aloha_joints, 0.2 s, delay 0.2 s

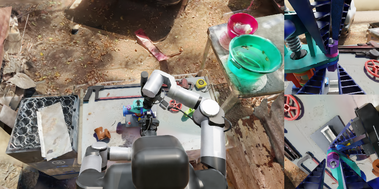R joints -93 -34 66 -72 -88 88 94, 439 -34 188, -2 0 -100, -82 57 2, 32. L joints -45 16 -82 -99 -43 90 -5, 430 -32 138, 98 -7 -17, -7 -100 0, 25. Camera 18 17 1204, 44 -1 -90, -6 -100 -2
[-0.788, 0.277, -1.430, -1.723, -0.746, 1.576, -0.083, 0.24, -1.629, -0.602, 1.156, -1.258, -1.528, 1.541, 1.635, 0.31]

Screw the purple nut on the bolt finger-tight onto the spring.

[-0.788, 0.277, -1.430, -1.723, -0.747, 1.576, -0.083, 0.36, -1.629, -0.599, 1.156, -1.253, -1.528, 1.541, 1.631, 0.30]
